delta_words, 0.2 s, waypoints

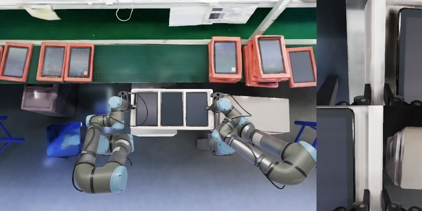R 359 1589 240, 0 100 8, 100 0 0, 19. L -213 1595 249, 21 98 6, 98 -21 0, 21. Camera 1652, -1 99 16, 100 2 0

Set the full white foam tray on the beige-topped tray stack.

R right 15 down 8 tipaway 0 close 18 L right 16 down 8 near 2 tipaway 0 close 21
